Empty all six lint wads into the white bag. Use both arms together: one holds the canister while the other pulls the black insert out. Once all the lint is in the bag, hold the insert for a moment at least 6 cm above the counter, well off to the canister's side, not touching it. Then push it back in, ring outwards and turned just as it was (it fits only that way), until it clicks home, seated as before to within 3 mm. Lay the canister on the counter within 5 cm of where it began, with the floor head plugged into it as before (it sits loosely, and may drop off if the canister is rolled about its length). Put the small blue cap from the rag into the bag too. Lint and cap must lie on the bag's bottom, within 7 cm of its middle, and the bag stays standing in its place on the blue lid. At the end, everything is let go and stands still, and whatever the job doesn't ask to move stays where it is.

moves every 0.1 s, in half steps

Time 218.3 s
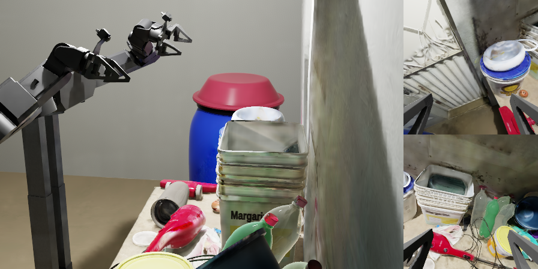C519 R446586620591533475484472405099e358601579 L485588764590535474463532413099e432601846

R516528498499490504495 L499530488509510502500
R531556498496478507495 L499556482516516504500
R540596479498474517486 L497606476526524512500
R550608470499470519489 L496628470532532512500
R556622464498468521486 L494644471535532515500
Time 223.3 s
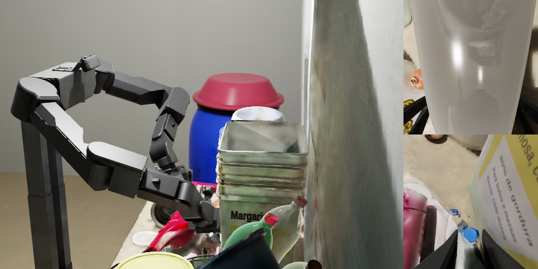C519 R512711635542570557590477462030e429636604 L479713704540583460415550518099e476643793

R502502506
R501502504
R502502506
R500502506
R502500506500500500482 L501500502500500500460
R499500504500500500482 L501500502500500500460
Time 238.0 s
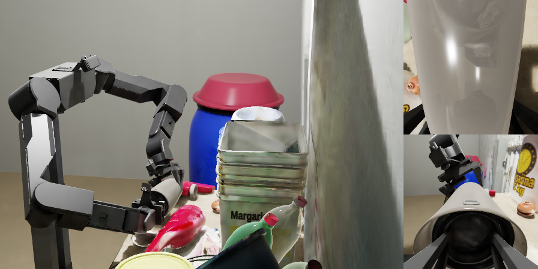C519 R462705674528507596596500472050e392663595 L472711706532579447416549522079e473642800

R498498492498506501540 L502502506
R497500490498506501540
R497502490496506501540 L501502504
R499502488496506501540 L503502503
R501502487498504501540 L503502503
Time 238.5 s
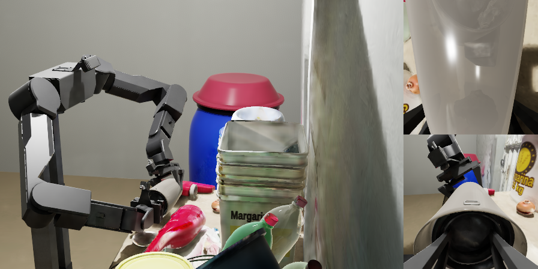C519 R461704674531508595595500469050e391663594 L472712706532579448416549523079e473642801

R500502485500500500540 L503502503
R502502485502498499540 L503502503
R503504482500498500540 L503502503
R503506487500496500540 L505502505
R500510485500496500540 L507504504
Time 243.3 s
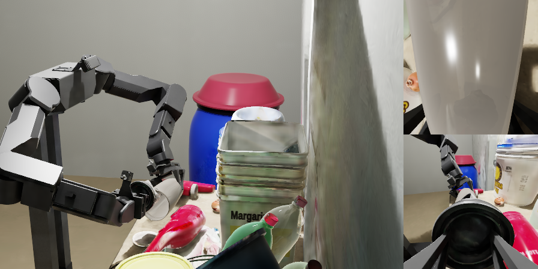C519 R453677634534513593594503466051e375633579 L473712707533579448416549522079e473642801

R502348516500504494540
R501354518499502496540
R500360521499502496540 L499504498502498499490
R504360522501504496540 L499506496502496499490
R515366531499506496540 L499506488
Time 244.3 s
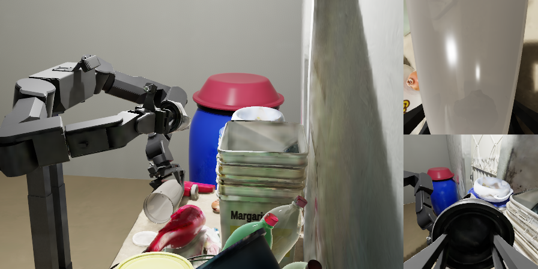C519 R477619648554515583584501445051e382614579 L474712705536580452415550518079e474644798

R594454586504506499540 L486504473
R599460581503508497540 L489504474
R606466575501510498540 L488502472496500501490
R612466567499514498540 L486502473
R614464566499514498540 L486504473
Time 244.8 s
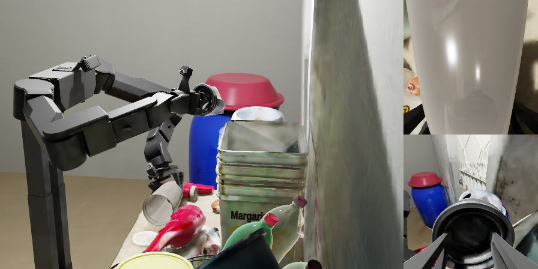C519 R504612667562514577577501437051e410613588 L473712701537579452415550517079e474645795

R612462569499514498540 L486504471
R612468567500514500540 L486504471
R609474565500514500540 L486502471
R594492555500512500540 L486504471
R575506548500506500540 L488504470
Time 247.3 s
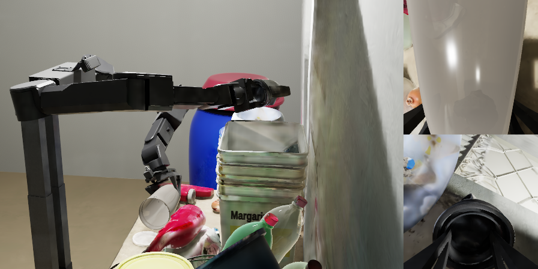C519 R547616696572513568476413543051e446589630 L471713695537579450415550517079e475648788

R495486512468492474540
R497492511492496494540
R497496505502498499540
R498496501502500499540
R500496500502500499540
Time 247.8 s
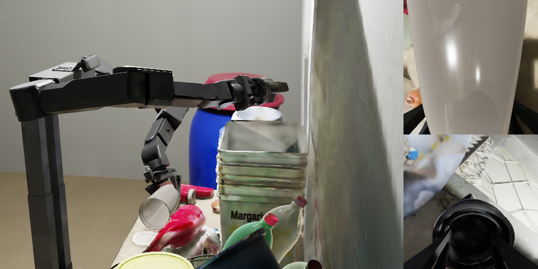C519 R547615698571514569469419550051e446586632 L471713695536579450415550517079e475648788

R498496501500500500540
R498498501501500502540
R500498500501500502540
R500494500502500499540
R500494500502500499540
R498496501500500500540
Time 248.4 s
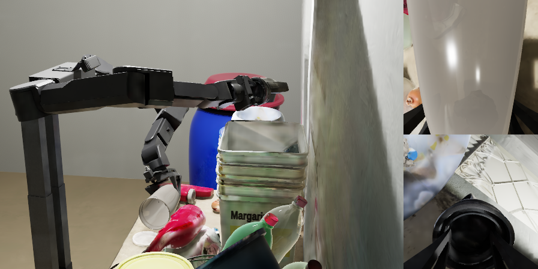C519 R547615698571514569469419549051e446586632 L471713695536579450415550517079e475648788

R500498500500500500540
R500498500500500500540
R500502500500500500540
R499502502500500500540
R500502500500500500540
R500502500500500500540
R500502500500500500540
R500502500500500500540 L496500499498498501490
R500502500500500500540 L491500498
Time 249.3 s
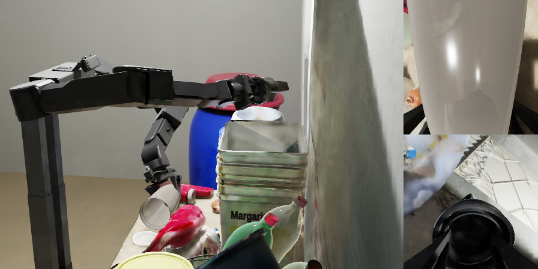C519 R547614698572514568469419549051e446586632 L471713695537578450415550516079e475649788

R500502500500500500540 L484502494499498502490
R500502500500500500540 L480500487
R500502500500500500540 L478500481
R500502500500500500540 L481498476
R500502500500500500540 L487496477
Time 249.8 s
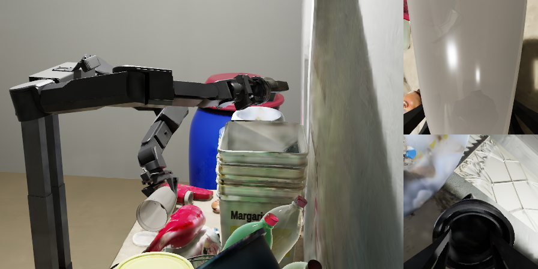C519 R547614698572514568469419549051e446586632 L467713691536579450414549515079e475651785

R500502500500500500540 L496494478
R500502500500500500540 L503496487
R500502500500500500540 L511494495
R500500500500500500540 L515494500
R500500500500500500540 L515494500
R500500500500500500540 L515494500
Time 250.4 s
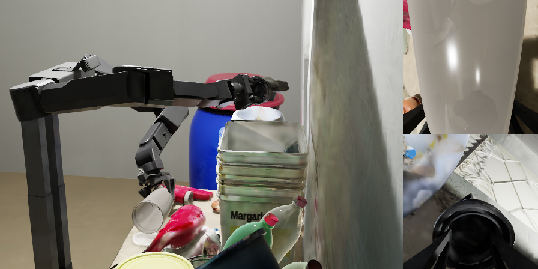C519 R547614698572514568469419549051e446586632 L465714689535579450414548516079e475652783

R500500500500500500540 L512494499
R500500500500500500540 L510496499
R500500500500500500540 L506496500
R500500500500500500540 L506496498
R500500500500500500540 L504496499
R500500500500500500540 L506496498
R500500500500500500540 L504496499
R500500500500500500540 L504496499
R500500500500500500540 L504496499
R500500500500500500540 L504496499
R500500500500500500540 L504496499
R500500500500500500540
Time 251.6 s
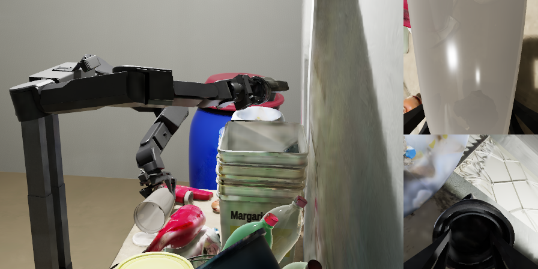C519 R547614698572514568469419549051e446586632 L466713689536579450414549515079e475652783

R500500500500500500540
R500500500500500500540
R500500500500500500540
R488492487509502510540 L495500491
R475486476520504519540 L490500480
R453470459531504529540 L486490473
R445452445538506533540 L484482471
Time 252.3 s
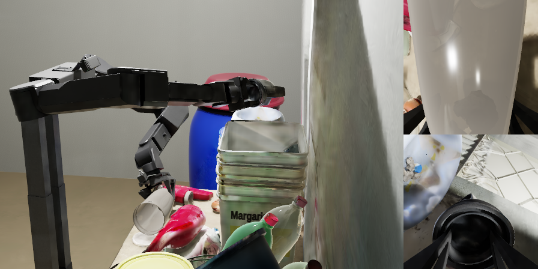C519 R542614692572516568487408536051e441585625 L466713687537579451414549515079e476652780

R436444441540506533540 L486460481
R427450447543504534540 L486438485
R409468440537500536540 L476410488496500501490
R395480427532498535540 L470396490496498501490
R388488417527498530540 L465378499496498501490
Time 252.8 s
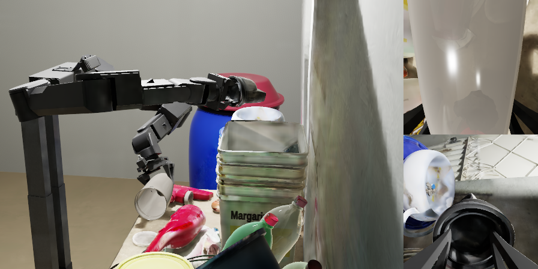C519 R523609674569518570523403503051e423584604 L465696687540580456414549511079e479644779

R386496419523496525540 L468366511496496501490
R384502426521492525540 L490372540496498499490
R386502426521492525540 L509386570496498499490e509398570
R389498421521496525540 L534404603501490498490e492386608
R390500418520496526540 L545410612503488495490
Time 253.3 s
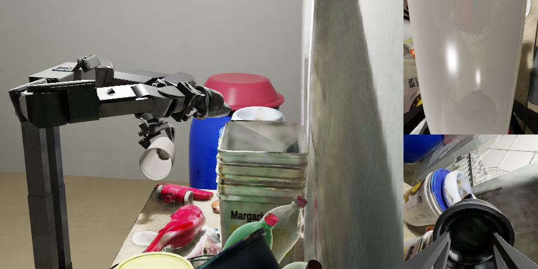C519 R495612653561521577548413486051e396588587 L468667701542580458413549505079e480623792

R390504418520496526540 L536414606502490499490
R394508417522498527540 L537412606501490498490
R394508415522498527540 L545408604499488496490e422406625
R396508415522498527540 L545410604499486496490e410414618
R399508414521500525540 L551412608503484495490
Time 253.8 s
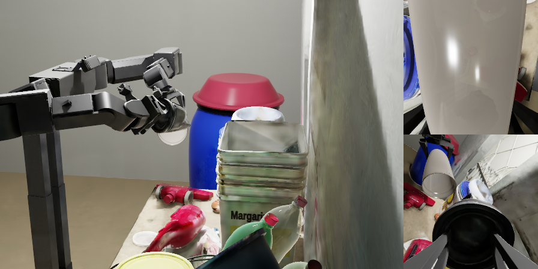C519 R467616634550522584570433476051e370593580 L476646725545581462413549502079e464602821

R403512411521502525540 L554420605502484499490
R410528408523502529540 L576418603501480498490
R417546409525504530540 L588418602503478497490
R433582423521504532540 L598430591504478499490
R443606437521504532540 L601440582502480501490
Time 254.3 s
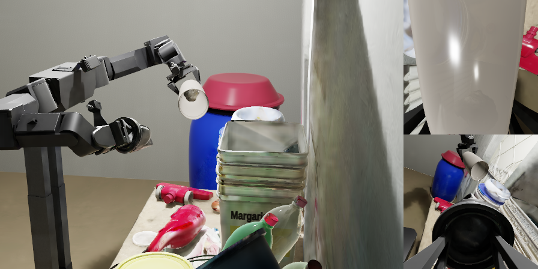C519 R445628617541516590585459468051e355600579 L493628747549582471414550498079e448596835

R460632459520502534540 L606454575503480503490e486474502
R472634473519502530540 L611458573505480503490e496468493
R479638483516500529540 L615468570507480504490
R485642492514498529540 L618474559508482506490
R491636496514496527540 L614476545509486504490
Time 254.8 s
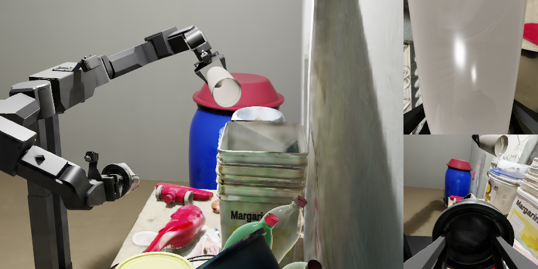C519 R438660612537509592592485464051e364605578 L518619762550585483413549492079e449590832

R490632494511496526540 L612474544507486502490
R491608490508498521540e558552499 L588480542505486503490e524460460
R492584492505498517540e537552500 L572486536505486503490e519458464
R502536491504502505540 L539484520513492503490
R508510492498500501540 L519486501514496505490
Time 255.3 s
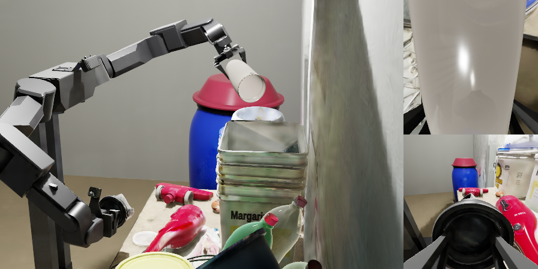C519 R434682612534509594594502466051e376614578 L534614770550587493413549490079e455582823

R511494495499500498540 L507486488514500505490
R508498498499500498540 L506484484514500505490e508452461
R508496500499500498540 L506488490512500505490e501450465
R508496500500500500540 L506488498513498503490
R506498498499500498540 L506494498507498502490
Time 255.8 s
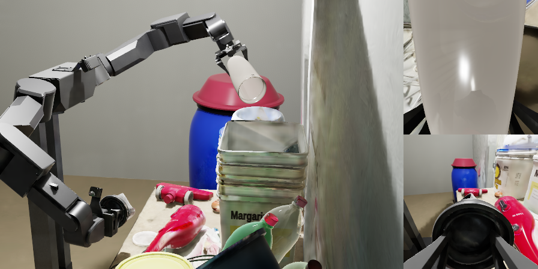C519 R435681611534509594594501466051e376614578 L535611767548588502412548496079e457574816

R506498498499500498540 L503496497507498502490
R502498499500500500540 L503492495507498502490e496460472
R502498499500500500540 L504490491507500502490e495454466
R502498499500500500540 L504488499511498501490
R502498499500500500540e491506498 L503494497505498503490
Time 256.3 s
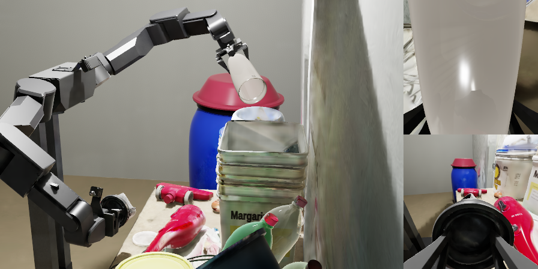C519 R436680611534509594594501466051e376614578 L535609765547588507412547498079e456568811

R500500500500500500540e489508499 L504496499505498505490
R496504499500502500540 L503492497505498503490
R489510499499500504540 L505488495506498500490
R494504500501500502540 L503490495507498502490e499478475
R496502499500500500540 L505492495507498502490e500476471
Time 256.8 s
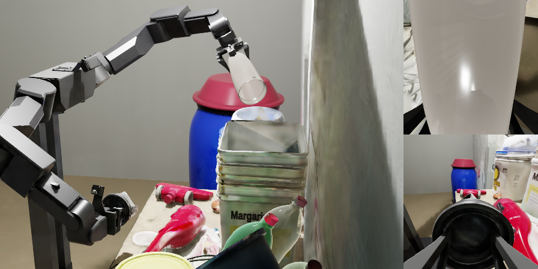C519 R437680611534509594594500466051e376615578 L535608764545589512411545500079e457565807

R496502499500500500540 L505488496509498502490
R500498500500500500540 L505490496
R500496500500500500540 L506492498504498501490
R499498498500500500540 L502496501
R499500498500500500540
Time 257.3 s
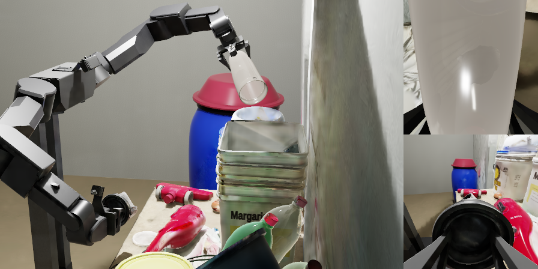C519 R437680611534509594594500466051e376615578 L536606763544588515410545502079e458563804

R499500498500500500540
R499500498500502500540
R499500498500502500540
R498500499500500500540
R500498500500500500540
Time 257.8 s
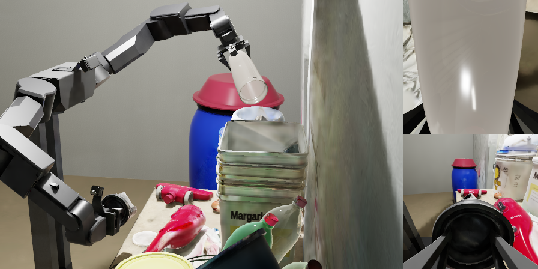C519 R436680611534509594594500466051e376615577 L536606763544588515410544501079e457563804

R500500500500500500540
R500500500500500500540
R500498500500500500540
R500500500500500500540 L480506510489500499490
R500500500500500500540 L457512518478500496490
R500500500500500500540 L418528520471504493490
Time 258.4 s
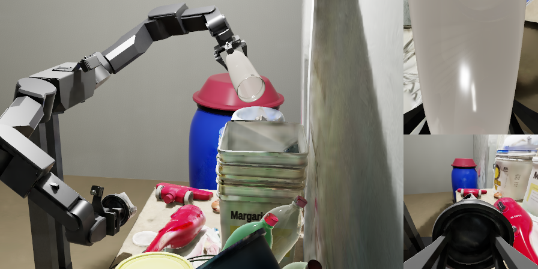C519 R436680611534509594594500466051e376615577 L532606763546588507412547496079e454564810

R500500500500500500540 L400540521469506494490
R500500500500500500540 L376550480474516497490
R500500500500500500540 L367552447481520497490
R500500500500500500540 L362556430484524496490
R500500500500500500540 L364560429484522496490
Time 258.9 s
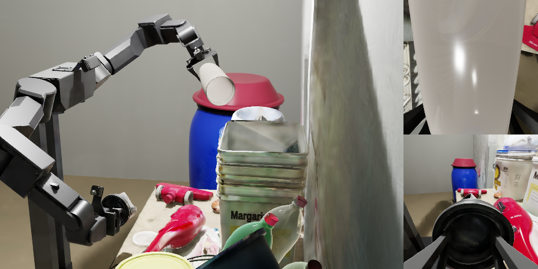C519 R436680611534509594594500466051e376615577 L505617756549586484413548491079e443574829

R500500500500500500540 L377570428487522497490
R500500500500500500540 L388580423489524499490
R500500500500500500540 L401596413492524502490
R500500500500500500540 L409610411495524505490
R500500500500500500540 L417614403498528507490e591522431
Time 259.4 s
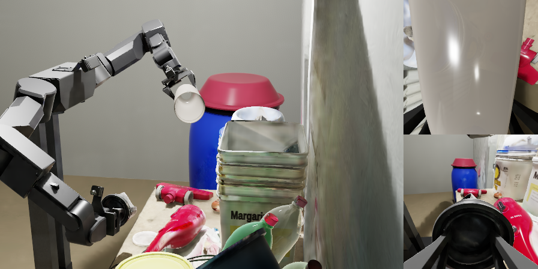C519 R436680611534509594594500466051e376615577 L485634735550580467414552497079e449578826

R500500500500500500540 L423616401500528506490e605534413
R500500500500500500540 L429614401498524507490
R500500500500500500540 L429608401498526507490
R500500500500500500540 L428612404498526509490
R500500500500500500540 L431614409498524509490e587600380
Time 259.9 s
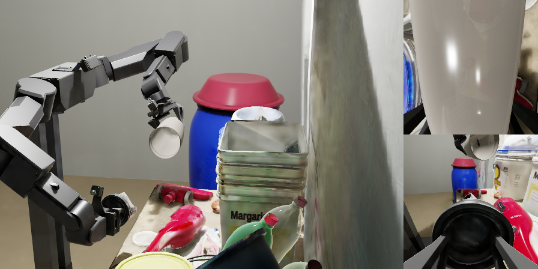C519 R436680611534509594594500466051e376615577 L473658710543579456415552511079e473589798

R500500500500500500540e491508498 L431614409498522509490e571616383
R500500500500500500540e491508498 L441610406494518510490
R500502500499500498540 L455606411493518506490
R498502499498500501540 L460612424495516505490
R498502501501500502540 L479620454500510506490e507620457
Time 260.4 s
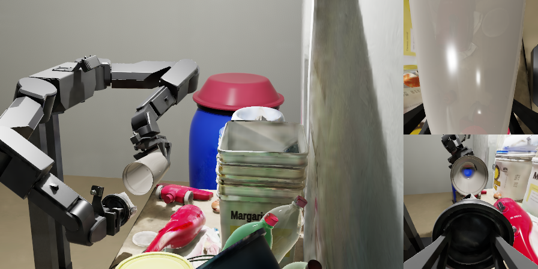C519 R436680611534509594594500466051e375616577 L461683688532577445418551524079e484612772

R498500501500500500540 L491620474500508506490e498620486
R502500499500500500540 L504614491498500507490
R500500500500500500540 L516604500499500502490
R500500500500500500540 L507586504e486574518
R500500500500500500540 L500570506e484574523
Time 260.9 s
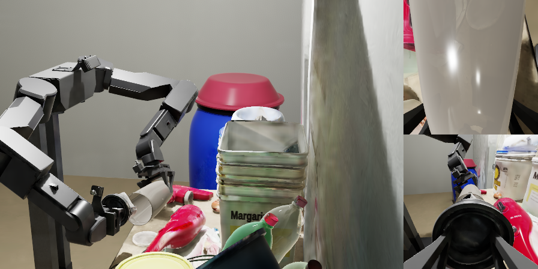C519 R436680611534509594594500466051e375616577 L463706684529577444418551528079e483631770

R500500500500500500540 L493552506498498507490
R500500500500500500540 L500538508
R500500500500500500540 L503526512
R500500500500500500540 L494520516e488534530
R502518508500500500540 L491516519e487534537
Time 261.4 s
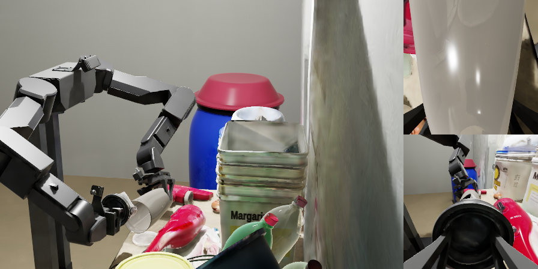C519 R436681611534509594594500466051e375617577 L463712684528577443418550529079e482638772

R504536513500500500540 L496512522498496507490
R505548519501500502540 L501506520
R511550526502500501540 L501504520
R512548528504500501540 L502502522
R509550526503498503540 L503502524e490514538
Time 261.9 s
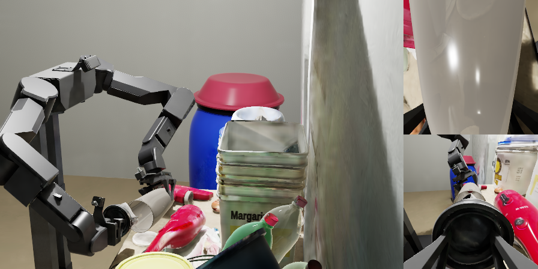C519 R437691614535510593594499465051e379622578 L465712687527578443418549528079e481640776

R510548522503500503540 L501504525e488516539
R513546523502500501540e525540508 L498504523
R507530519502500501540e514528505 L491508519
R507510511502500499540 L487506514
R510500506501498498540 L484506511
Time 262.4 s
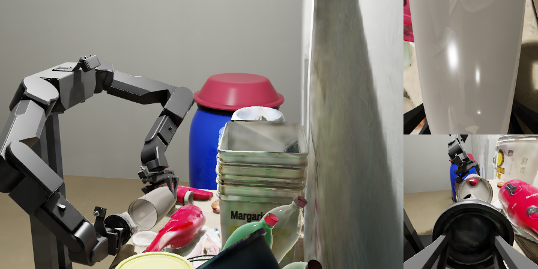C519 R436699617535509593593502464051e382627579 L467712689528577443418550527079e480640780

R512498505501498498540 L484506511
R510500506499498498540 L484506511
R510500508499498498540 L488502508
R508498506502498499540 L492498502
R505498505502500499540 L498498499
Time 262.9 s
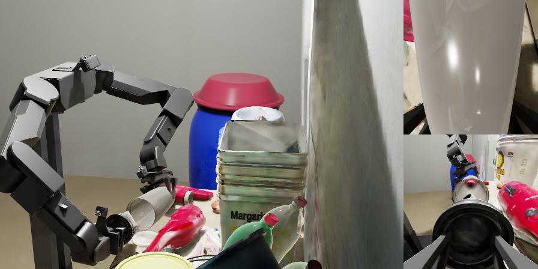C519 R437699618535509593594501465051e383628579 L465713690527578443417549527079e480641781

R504500501500500500540
R500498500500500500540
R502498499500500500540
R500500500500500500540
R500500500500500500540
R498500501500500500540
R501496512504500499540
R504490522508500500540
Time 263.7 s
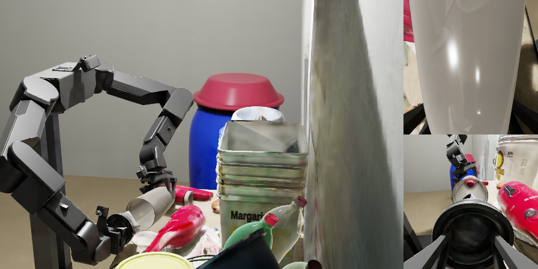C519 R438699618535509593593501464051e383628579 L465713690527578443417549527079e480641781

R508490531508502500540
R507494540506498498540
R506496544506496498540
R510496543506498498540
R510498543506498498540
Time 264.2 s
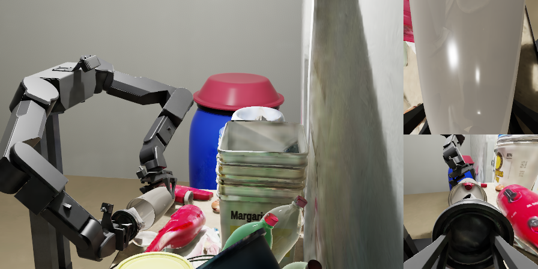C519 R441698623536508593593500463051e384628580 L465713690527578443417549527079e480641781

R507502542506498498540
R505506542506498498540
R503506543504498501540
R506504544504498501540
R506500546506498498540
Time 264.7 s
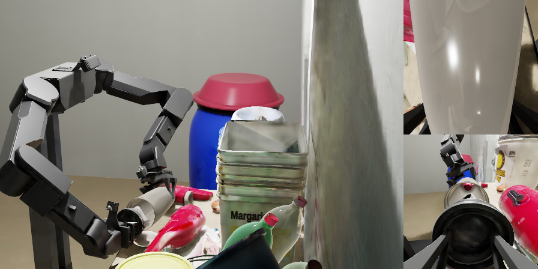C519 R444701630537508593593500463051e387631581 L465713690527578443417549527079e480641781

R505500546506498500540
R505500546506498500540
R506498544506498498540
R505498546506498500540
R504498545506498500540
